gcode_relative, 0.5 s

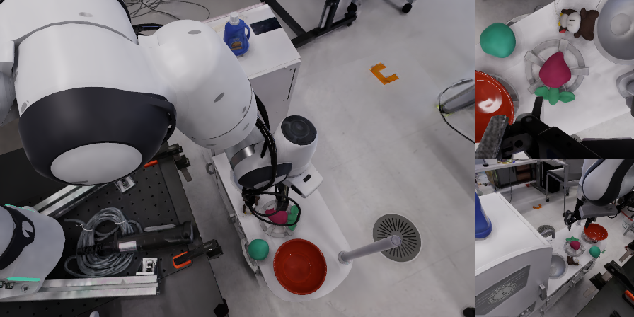R 585 -9 204, 0 -1 -100, 38 93 -1, 87. Camera 379 -239 1046, 14 39 -91, 94 -34 0

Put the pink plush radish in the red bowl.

G91 G1 X1.2 Y-18.0 Z-46.7 A-0.2 B0.4 C-1.5 S87.3
